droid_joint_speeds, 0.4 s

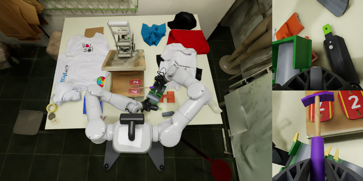R joints 32 -53 -71 -87 80 -1 56, 396 -176 213, -17 54 -83, 97 -5 -24, 19. L joints 15 -70 31 -115 -27 38 6, 261 -147 107, 25 -62 -74, -73 38 -57, 10. Camera -15 -31 1343, 32 2 -95, 2 -100 -1

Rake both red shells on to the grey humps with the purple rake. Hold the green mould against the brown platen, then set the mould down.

[0.00, 0.00, 0.00, 0.00, 0.00, 0.00, 0.00, 1.00, 0.10, -0.12, -0.10, 0.09, -0.23, 0.20, 0.22, 1.00]
